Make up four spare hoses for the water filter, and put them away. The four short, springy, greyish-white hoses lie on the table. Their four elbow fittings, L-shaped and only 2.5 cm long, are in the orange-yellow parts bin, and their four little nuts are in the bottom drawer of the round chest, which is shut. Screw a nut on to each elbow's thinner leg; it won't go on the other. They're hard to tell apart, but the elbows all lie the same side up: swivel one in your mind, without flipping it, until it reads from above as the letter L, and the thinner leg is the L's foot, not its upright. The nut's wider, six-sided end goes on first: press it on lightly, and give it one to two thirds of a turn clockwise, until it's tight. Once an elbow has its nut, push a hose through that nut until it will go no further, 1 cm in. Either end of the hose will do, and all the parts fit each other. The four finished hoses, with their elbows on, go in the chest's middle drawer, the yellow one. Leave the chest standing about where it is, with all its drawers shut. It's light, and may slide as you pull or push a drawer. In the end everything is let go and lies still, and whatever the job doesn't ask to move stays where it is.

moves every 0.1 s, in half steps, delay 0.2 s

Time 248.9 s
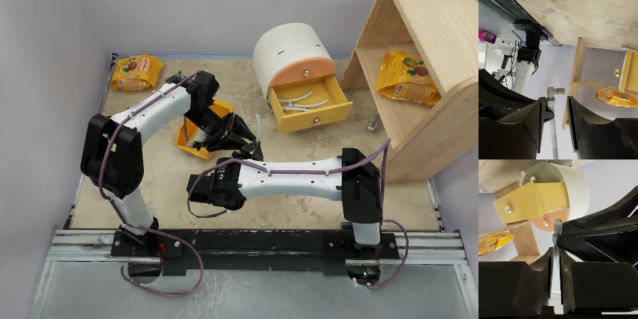C564 R507669346521554582410477538007 L505675348570564468527518595033

R518430512 L472538496
R536418529497508508494 L438540497500498506500
R557406544489516515494 L405544500499498509500
R587404568472532531494 L375544502498500510500
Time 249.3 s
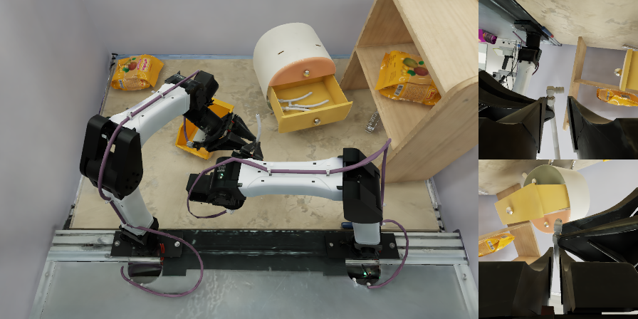C564 R507668345520557580411478539007 L503675348571564469527516595033

R612406588458544541494 L361542493496502510500
R620422597450548553494 L375544476491508510500
R620440596447546561494 L396544463489512509500
R605466591448540569494 L435542458488514512500
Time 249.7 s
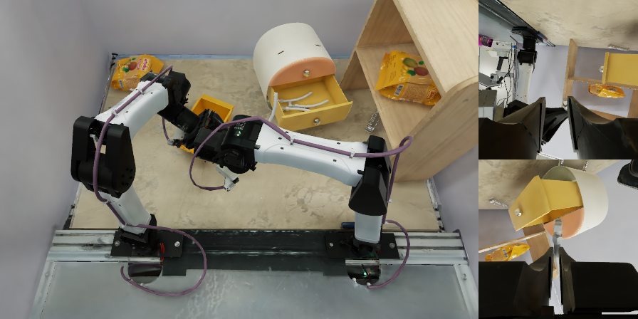C564 R518659359522576562429469563007 L485676353574563476521512597033

R584480589452534578494 L462542460486514512500
R558502593461528590494 L477544464484512513500
R536520598471522597494 L481544471484508513500
R509540600482516594494 L481544475482506514500
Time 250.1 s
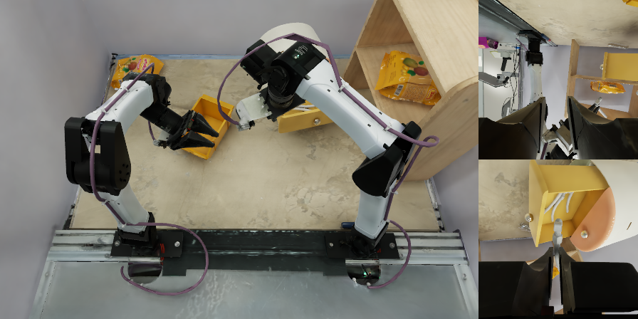C564 R535656376502593536463467587007 L479675351574563475524509597033

R490550602494512589494 L481544475483504516500
R476554573498506564494 L483540481484504513500
R469548552500502543494 L486528488489502511500
R472546531500498522494 L491516495494502507500
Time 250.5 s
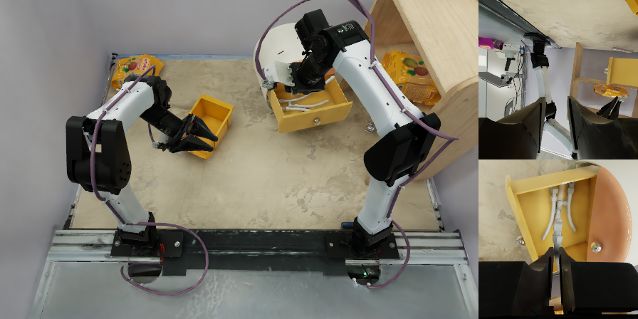C564 R541669389469591525490470595007 L477679348571564471526515595033

R482558520495500509494 L497506497
R495572515490502498494
R503576512486504493494
R507548512493504494494
